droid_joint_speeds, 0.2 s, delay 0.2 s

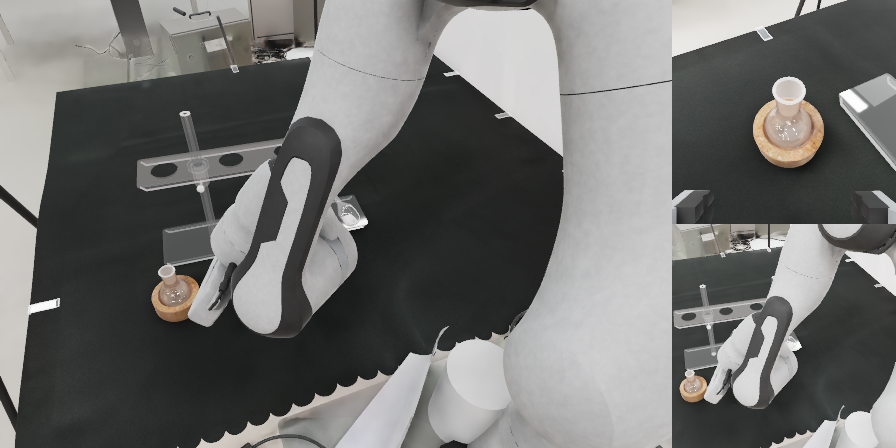R joints 4 33 28 -147 -10 203 19, 393 325 87, 25 46 -85, 87 -49 -1, 78. Camera -79 302 657, 66 -26 -71, -34 -94 3

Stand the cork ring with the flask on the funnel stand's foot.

[0.15, 0.19, -0.07, 0.24, 0.07, -0.03, -0.04, 0.00]
